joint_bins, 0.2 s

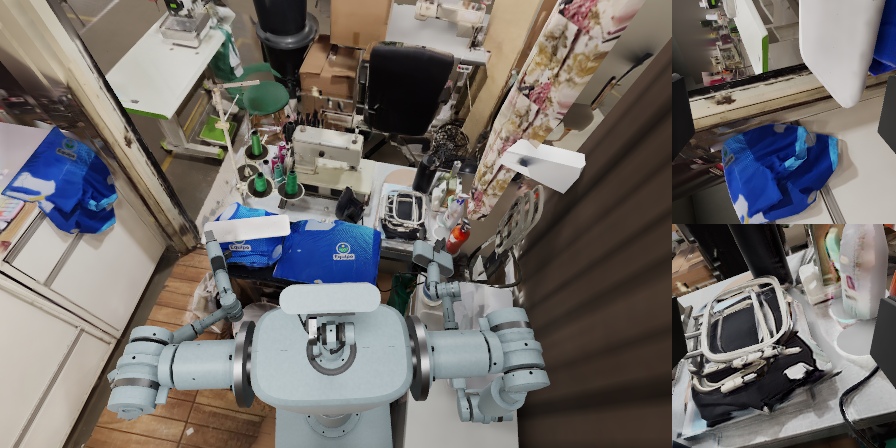R joints 86 -83 -88 -97 -18 29 46, 540 -416 138, 89 -23 -39, -36 -88 -31, 88. L joints -80 -61 142 -114 61 80 8, 510 433 195, 85 38 -35, -39 1 -92, 88. Camera -148 6 1431, 51 -3 -86, -4 -100 1

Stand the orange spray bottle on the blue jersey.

117 133 144 121 126 124 105 255 128 128 128 128 128 128 128 254
